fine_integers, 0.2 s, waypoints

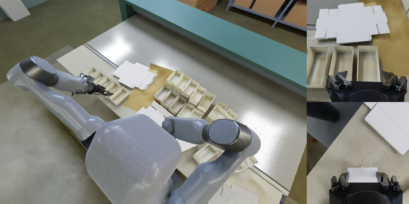R 328 -18 75, 11 -13 -98, 75 66 0, 67. L 280 599 150, 58 1 -82, 5 -100 2, 88. Camera 14 -103 1092, 39 34 -86, 67 -75 0
32751,-1785,7489,12350,27135,-1120,6689,28014,59860,15002,29844,813,9474,8813

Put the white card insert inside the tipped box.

32727,-1813,8274,12341,27148,-1125,6237,28042,59862,15009,29840,812,9472,8897
